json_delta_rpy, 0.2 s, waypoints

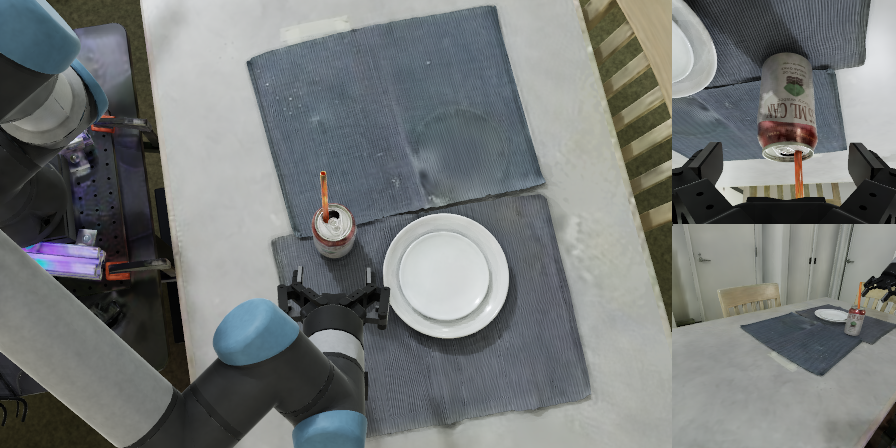R 465 -221 157, 14 69 -71, -98 20 0, 85. Camera 439 -363 1132, 4 21 -98, 98 -18 0

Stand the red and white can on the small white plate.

{"arm": {"position": {"x": 10.7, "y": 59.0, "z": -55.0}, "rotation": {"roll": 0.1, "pitch": 0.1, "yaw": -0.1}}}
